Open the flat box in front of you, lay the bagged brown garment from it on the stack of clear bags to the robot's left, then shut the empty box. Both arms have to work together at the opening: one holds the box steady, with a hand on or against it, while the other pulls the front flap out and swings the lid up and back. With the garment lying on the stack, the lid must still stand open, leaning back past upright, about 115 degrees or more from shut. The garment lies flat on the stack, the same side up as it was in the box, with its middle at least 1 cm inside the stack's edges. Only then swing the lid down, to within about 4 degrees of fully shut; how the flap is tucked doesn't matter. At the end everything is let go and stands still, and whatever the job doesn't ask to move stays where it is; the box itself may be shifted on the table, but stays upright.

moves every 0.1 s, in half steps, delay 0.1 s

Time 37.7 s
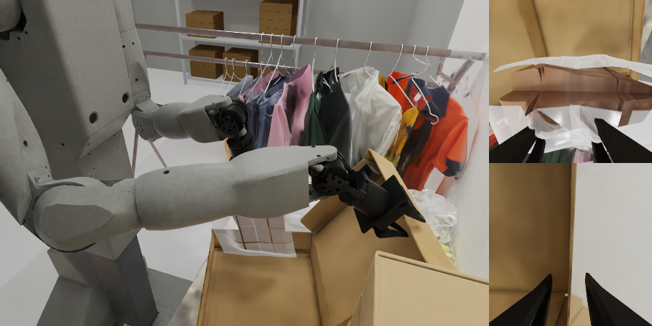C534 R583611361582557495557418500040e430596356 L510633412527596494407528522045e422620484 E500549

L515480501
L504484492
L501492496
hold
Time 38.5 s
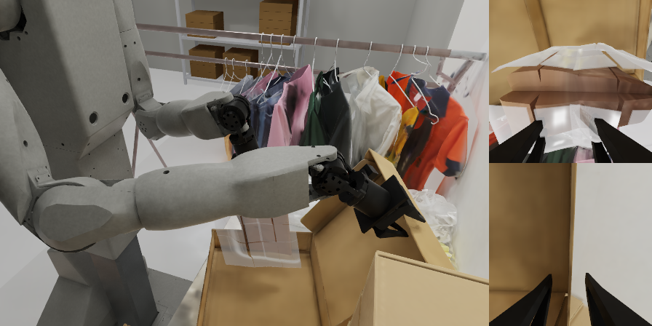C534 R583611361582557495557418500040e430596356 L512630413530595494407530521045e424620485 E500549

hold
hold
hold
hold
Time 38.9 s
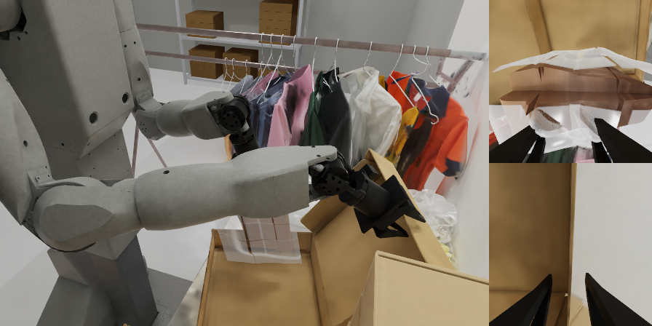C534 R583611361582557495557418500040e430596356 L512630413530595494407530521045e424620485 E500549

hold
hold
hold
hold
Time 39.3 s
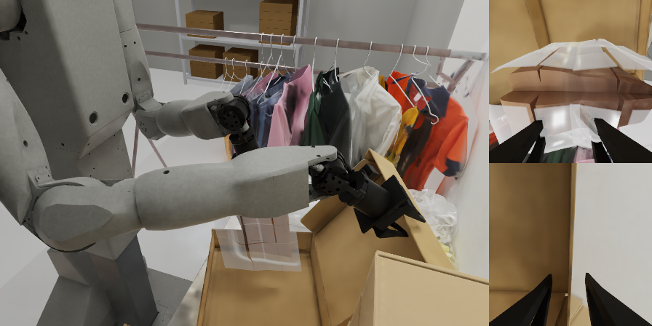C534 R583611361582557495557418500040e430596356 L512630413530595494407530521045e424620485 E500549

hold
hold
hold
hold
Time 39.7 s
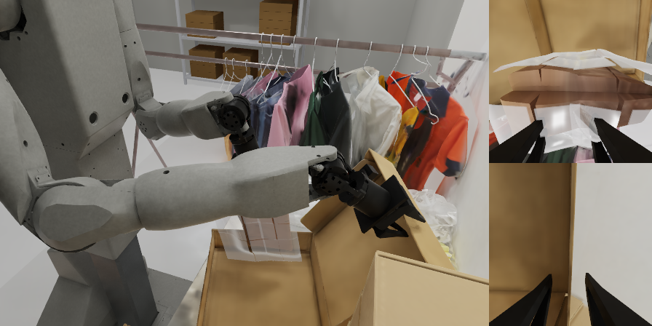C534 R583611361582557495557418500040e430596356 L512630413530595494407530521045e424620485 E500549

hold
hold
hold
hold
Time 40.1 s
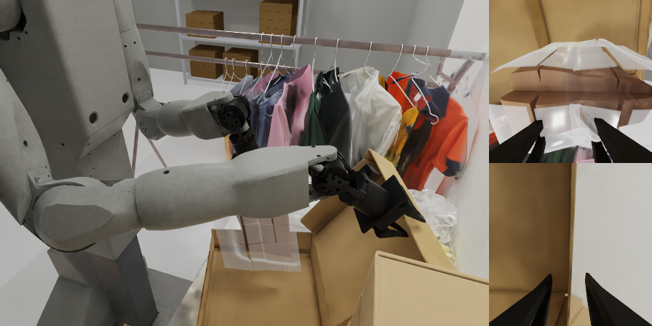C534 R583611361582557495557418500040e430596356 L512630413530595494407530521045e424620485 E500549

hold
hold
hold
hold
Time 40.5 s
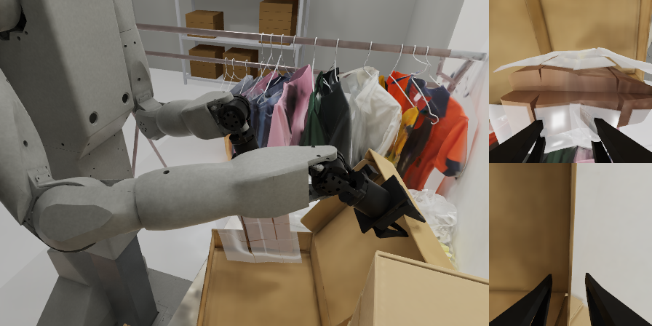C534 R583611361582557495557418500040e430596356 L512630413530595494407530521045e424620485 E500549

hold
hold
hold
hold
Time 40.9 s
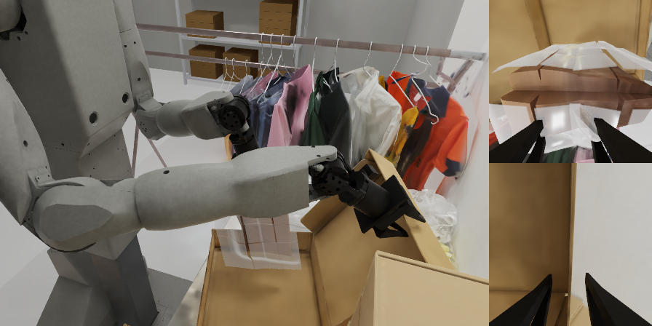C534 R583611361582557495557418500040e430596356 L512630413530595494407530521045e424620485 E500549

hold
hold
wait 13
L500498530500504500500
L499498559500508500500
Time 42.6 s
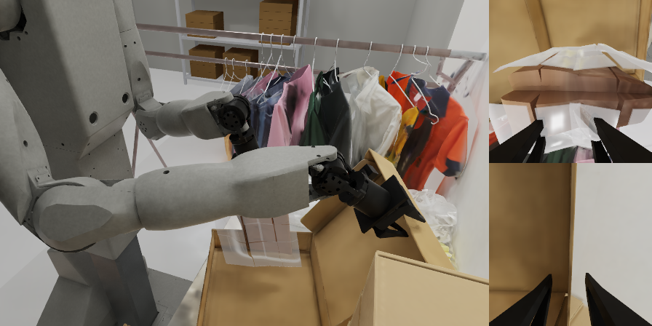C534 R583611361582557495557418500040e430596356 L512630413530595493407530522045e424620486 E500549

L500500580502508499500
L499508559e479504537
L497506554502506499500e479504532
L494500555498510501500
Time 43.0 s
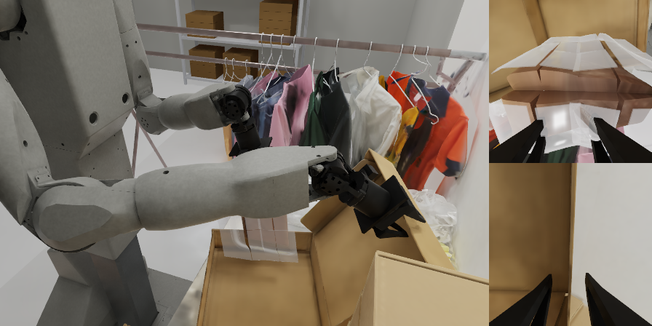C534 R583611361582557495557418500040e430596356 L513630426529595493408530526045e422621496 E500549

L494498570500512500500
L505504558504506499500
L509510552502506499500
L512512553499512503500
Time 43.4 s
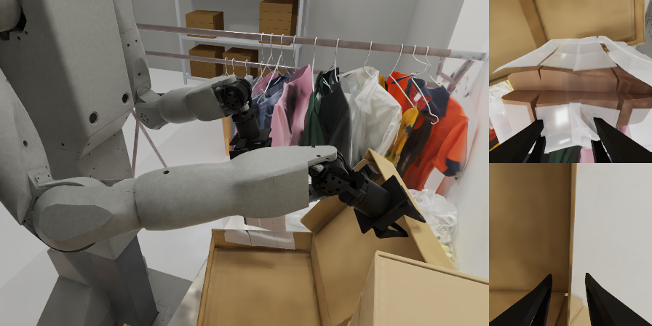C534 R583611361582557495557418500040e430596356 L513630437529595491410530532045e420620505 E500549

L516510560500510500500e508490565
L532520567504506501500e520486571
L538528561505508502500
L538524550503508503500
